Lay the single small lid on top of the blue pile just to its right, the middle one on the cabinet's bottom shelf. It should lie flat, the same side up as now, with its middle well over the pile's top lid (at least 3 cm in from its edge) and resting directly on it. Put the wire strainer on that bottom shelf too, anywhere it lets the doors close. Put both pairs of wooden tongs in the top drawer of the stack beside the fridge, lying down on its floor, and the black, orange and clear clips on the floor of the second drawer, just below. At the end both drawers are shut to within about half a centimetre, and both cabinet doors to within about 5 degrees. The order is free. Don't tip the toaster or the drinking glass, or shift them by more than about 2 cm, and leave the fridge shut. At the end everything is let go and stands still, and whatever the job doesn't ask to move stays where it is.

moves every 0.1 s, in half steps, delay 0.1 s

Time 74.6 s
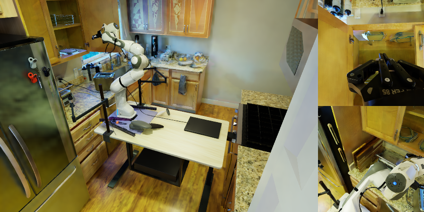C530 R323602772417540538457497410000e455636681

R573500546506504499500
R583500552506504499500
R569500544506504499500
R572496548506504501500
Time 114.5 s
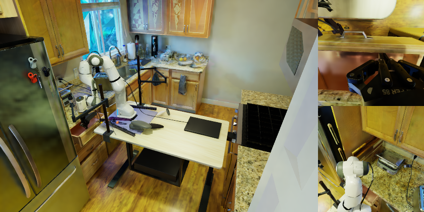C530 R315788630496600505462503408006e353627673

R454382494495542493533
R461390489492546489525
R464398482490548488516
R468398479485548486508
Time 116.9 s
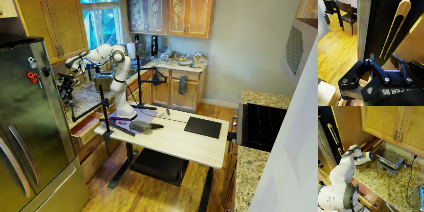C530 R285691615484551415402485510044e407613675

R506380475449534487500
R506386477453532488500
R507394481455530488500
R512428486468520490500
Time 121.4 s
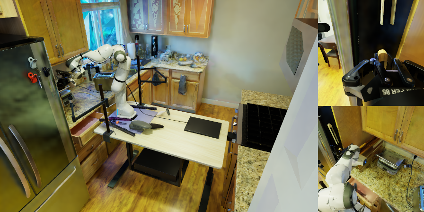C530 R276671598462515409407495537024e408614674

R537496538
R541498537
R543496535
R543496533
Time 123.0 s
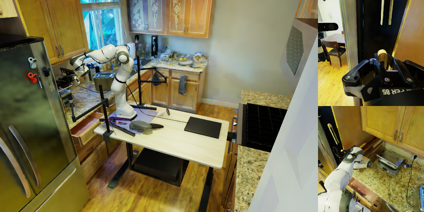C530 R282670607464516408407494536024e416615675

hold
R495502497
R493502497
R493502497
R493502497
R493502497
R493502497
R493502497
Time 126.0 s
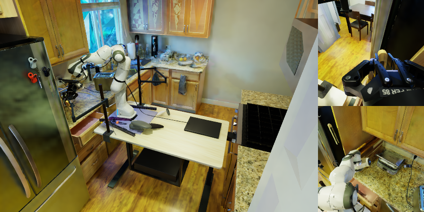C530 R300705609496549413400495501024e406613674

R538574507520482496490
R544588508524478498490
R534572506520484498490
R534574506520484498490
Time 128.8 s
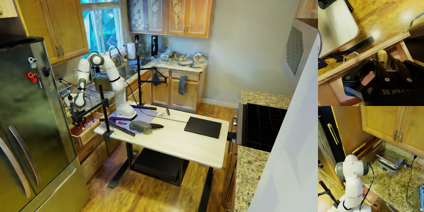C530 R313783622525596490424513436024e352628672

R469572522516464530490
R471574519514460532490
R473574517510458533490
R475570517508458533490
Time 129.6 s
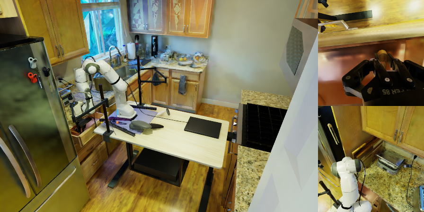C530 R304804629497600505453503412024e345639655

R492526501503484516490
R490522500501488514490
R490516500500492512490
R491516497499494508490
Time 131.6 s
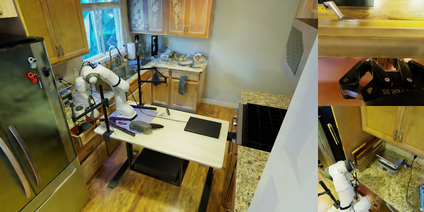C530 R302814630486599506463501407039e347650638

R500494502
R500494502
R500494502
R500494502
R500494502
R502494502
R502496500
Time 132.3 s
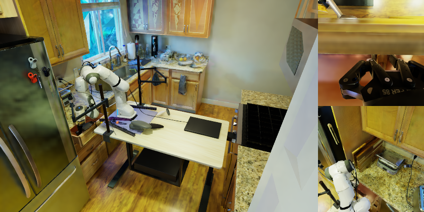C530 R301814630486599506462500407039e346650639

R504496499
R506498501
R506500501
R507500503
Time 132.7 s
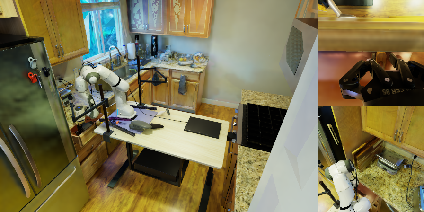C530 R301813629485599506462500407039e346650639

R505500503
R503498504
R502498502
hold
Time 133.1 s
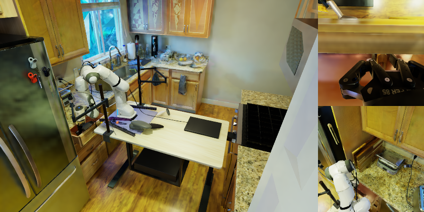C530 R302813630486599506462500407039e346649639

hold
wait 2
R498468500
R498432500
R500396500
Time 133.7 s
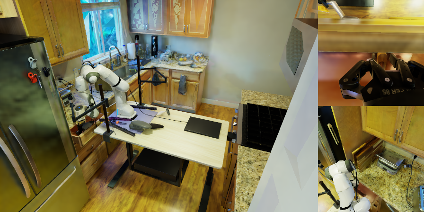C530 R302812630486599506463501407039e347647640

R502370500
R506356499498502500500
R508352501496504499500
R514348498491514497500
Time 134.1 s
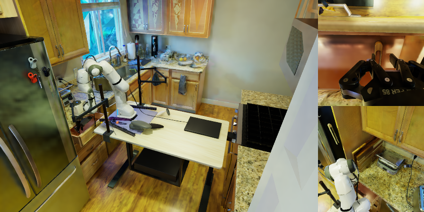C530 R300796629486599507463501407039e354635650

R517344493486524499500
R520338486479534498500
R525334481477542496500
R525332479473544495500
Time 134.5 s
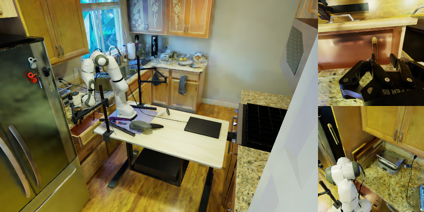C530 R301774627488599502452496412039e367621665

R522332478471546495500
R515332479464544494500
R511332482462542493500
R503334483457538489500
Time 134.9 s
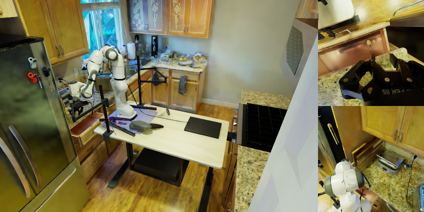C530 R303750624490599491434486426039e387614679

R497336484455536488500
R489338486453534486500
R483340483453532486500
R476338482450530485500
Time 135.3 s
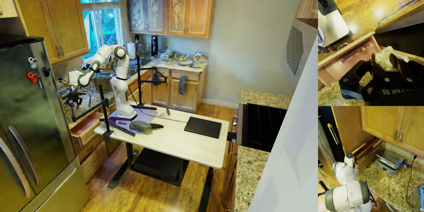C530 R304726622493596471421477443039e403613691

R474338480450530485500
R470336481450530485500
R468336481450532485500
R468334481452532482500
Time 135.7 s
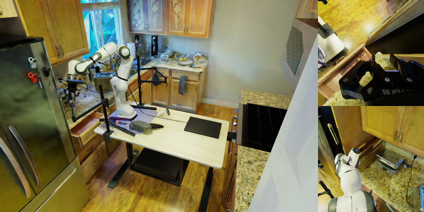C530 R303703620493587450413470460039e412615699

R468334481454534480500
R466332482456534480500
R465332484456534480500
R465334484455534478500
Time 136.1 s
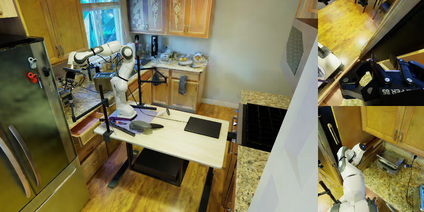C530 R301678618491574433408468478039e418617704

R463334486457534477500
R461336487457534477500
R459336487457534477500
R457336485457534475500
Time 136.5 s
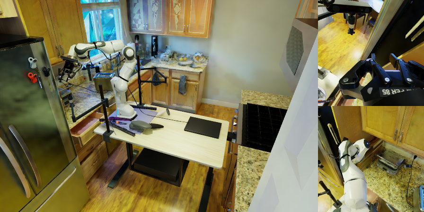C530 R299654616485559420404472497039e422619706

R455336486457534475500
R452336484459532475500
R450336483459532475500
R444338482459534475500
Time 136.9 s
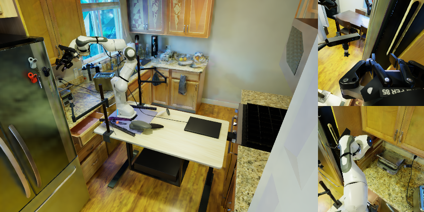C530 R297633615479544413403478512039e424620707

R440338482457534477500
R438350483459534477500
R436360483464532478500
R441406488474524480500
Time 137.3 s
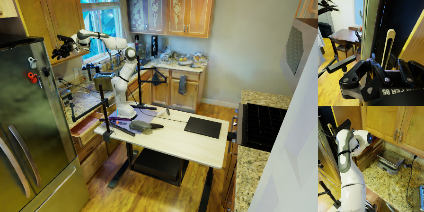C530 R295606613470527408405490528039e425620705

R443448490483518483500
R444480494489512486500
R444494496492512487500
R446496495492510487500
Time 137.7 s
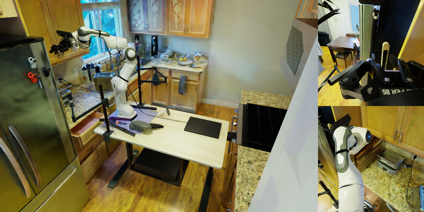C530 R294597612467522408406494533039e425619704

R449494497492510487500
R457496496494508489500
R467498496497506492500
R481498497
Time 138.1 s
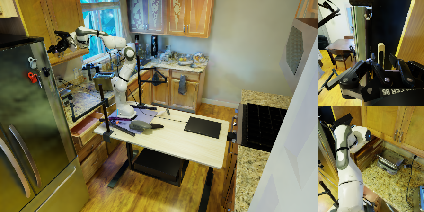C530 R289597612464521409407499536039e422618702

R494498501
R505498503
R509498504
R509500503
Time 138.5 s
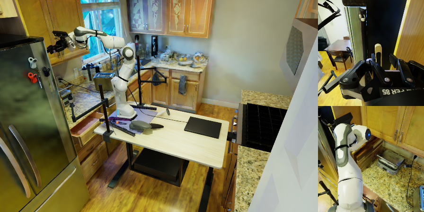C530 R287597611463521409407501538039e420617701

R509502503
R509502503
R509504503
R506504501
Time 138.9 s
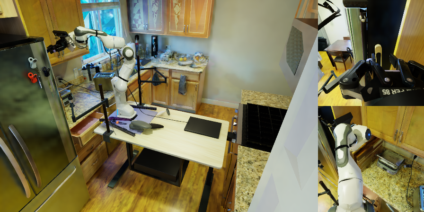C530 R287596611463521409407500538039e421617701

R506506501
R504508499
R504508499
R502504500
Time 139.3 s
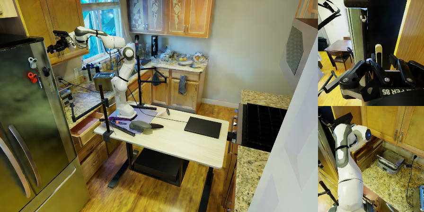C530 R288596611463521409407501538039e421618702

hold
hold
hold
R492506477499498508500
R484512454499496514500
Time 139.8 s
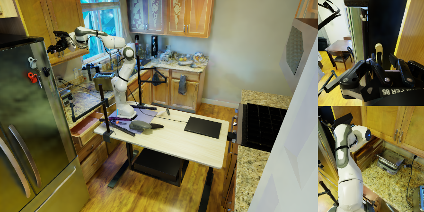C530 R288597611463521409407501538039e421618702

R474518436499496516500
R466520427499498518500
R463518429499500514500
R464512437500500512500
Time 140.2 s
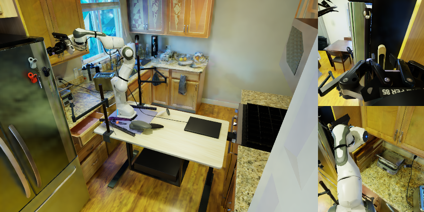C530 R286599604464517408407495535039e419617701

R465506443499500508500
R466500447499500506500
R471492461
R475490472
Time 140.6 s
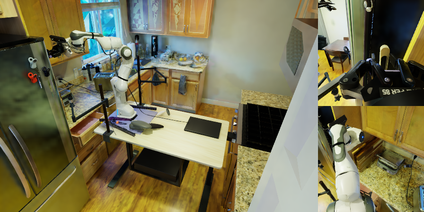C530 R284602597465517408406493535039e415615699

R478488480
R480488479
R480488479499502504460
R480488479499502504460
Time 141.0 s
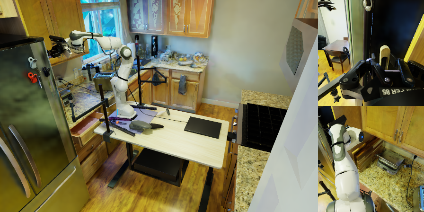C530 R283602597464516408407493535038e414615698

R482490479501502504463
R487494486501500504472
R492496491500500502475
R492496491500500502475
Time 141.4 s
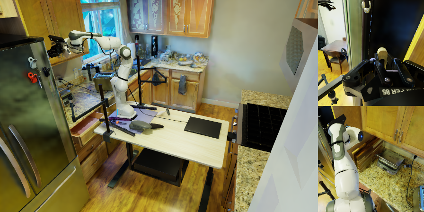C530 R282601596464516408407492536024e413615698

R492496491500500500475
R492496491
R492496491
R492496491
R492496491
R502494510
R509492525
R515492536
R515492536
R520494545
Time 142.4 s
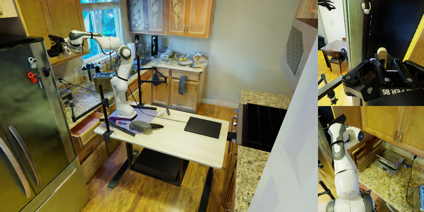C530 R282601596463515408407491536024e413615698

R523496549
R527500550
R531504547
R533510545
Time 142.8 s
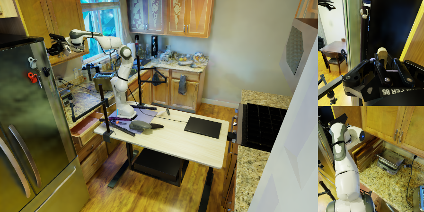C530 R282598599462514408407491537024e414615698

R532514543
R532516543506498497490
R531518539506498497490
R530520533506498497490
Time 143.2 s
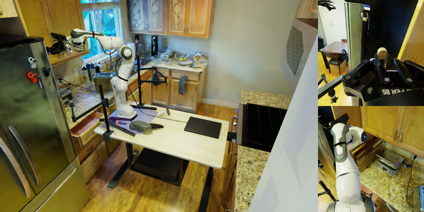C530 R283597602462513408408490537024e416616699

R527520528505498495490
R525522524505496495490
R522522522505496495490
R522520522505498495490
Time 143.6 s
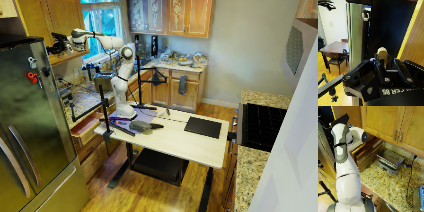C530 R284597603462513408407490537024e417616700

R520516521
R517508515
R512504508
R504502501
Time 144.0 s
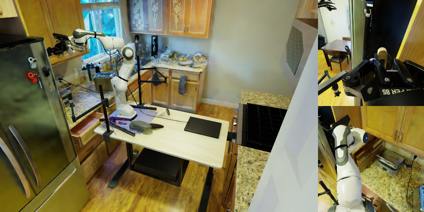C530 R286599606463515408407491536024e419617701

hold
R495500497
R493500497
R493498497
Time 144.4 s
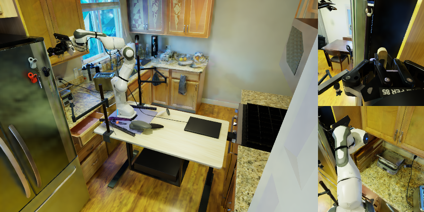C530 R287600606463516408407492536024e421617702

R495498497
R495498497
R495498497
R495498497
R495496497
R495494497
R498494498
R498494498
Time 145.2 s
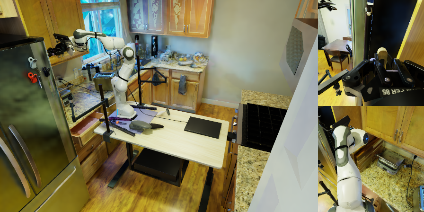C530 R287600606463516408407492536024e420617701

R498496498
hold
hold
hold
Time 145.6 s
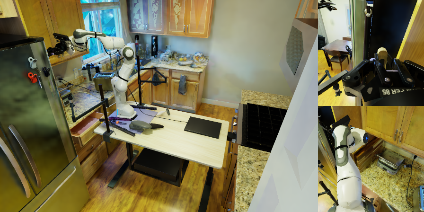C530 R287600606463516408407491536024e420617701

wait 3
R508530501504496501490
R516560501510492500490
R520574500514488499490
R525592504516486501490
R528600509519486503490
R532606510519484503490
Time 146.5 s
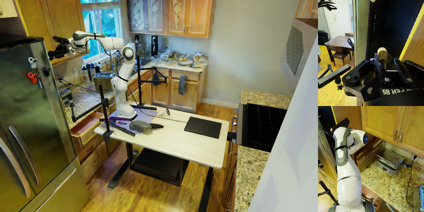C530 R288608605468522408405491531024e420617701

R531588513515486503490
R533588512514486501490
R537590514515484503490
R541600513517484503490
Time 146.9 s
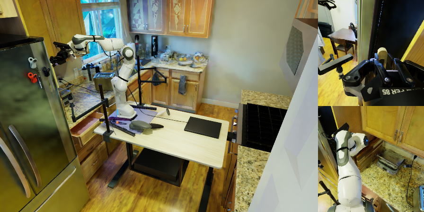C530 R290621604473529408404489525024e420617701

R537582514515486503490
R539584513515486503490
R541588513515484503490
R543598515517482503490
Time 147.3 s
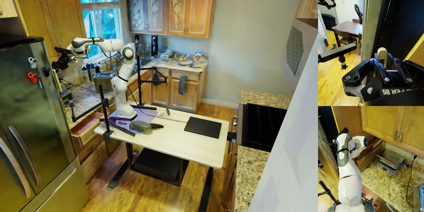C530 R293633604479537410402488518024e420617701

R539582513513484504490
R537584514513484502490
R537588514515484503490
R539598513517482503490
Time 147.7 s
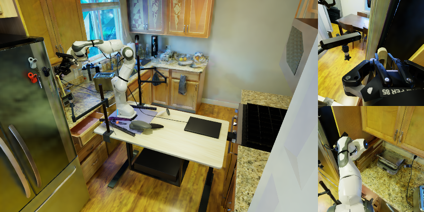C530 R297645605484543411401487511024e420617700

R532582510513486502490
R532586508513484502490
R532590508514484501490
R536600508517482503490
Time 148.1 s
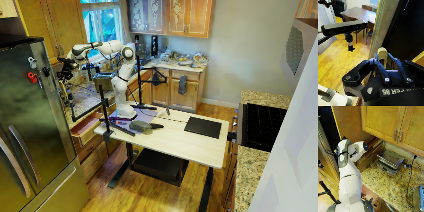C530 R299656605489549413401487505024e420617700

R532584508515484503490
R534586508514484501490
R536590508514482501490
R538598507516480501490
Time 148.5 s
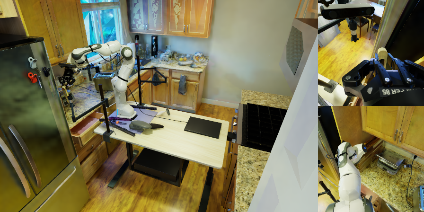C530 R303669605495556417401488497024e418616699

R534584508513484502490
R536584508513482502490
R538588507513482502490
R542596509515480503490
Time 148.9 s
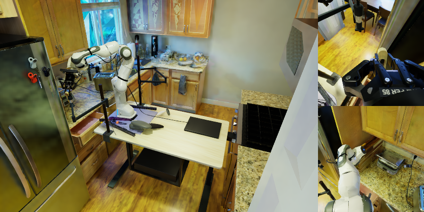C530 R306681605501562421401489490024e416615697

R536582508513484502490
R536584508513484502490
R536586510513482504490
R540596509513482504490
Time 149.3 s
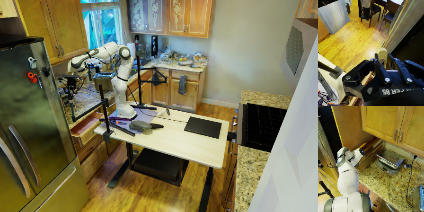C530 R311693605507566426402491482024e413614695

R534582508511484504490
R534584508511484504490
R534588510513484504490
R538596509513482504490
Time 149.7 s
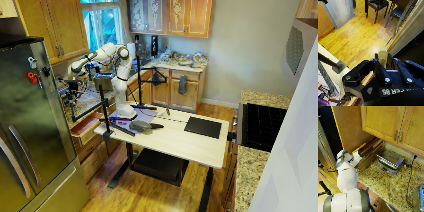C530 R315704605513570430403493475024e410614693

R534582510511484504490
R536584508511484504490
R538586509513484504490
R542594509513482506490
